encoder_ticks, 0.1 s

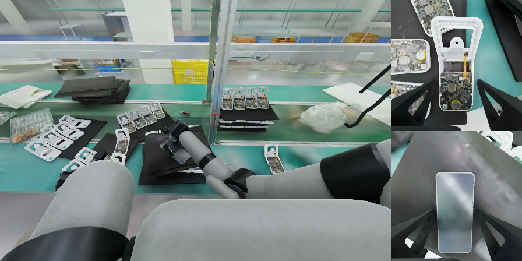R joints -2 -25 -36 -74 -44 70 -37, 507 170 105, 21 33 -92, 77 -64 -5, 89. L joints 21 39 31 -93 -2 32 -56, 401 501 36, 49 -18 -85, -27 -96 4, 88. Torso joints 700. Base. Camera 65 57 702, 70 0 -72, 0 -100 0
2021,1759,1636,1208,1549,2847,1630,89,2287,2488,2399,993,2030,2408,1416,88,700,0,0,2048

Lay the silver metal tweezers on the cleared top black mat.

2015,1759,1633,1194,1549,2862,1629,90,2304,2499,2424,944,2038,2445,1404,90,700,0,0,2048
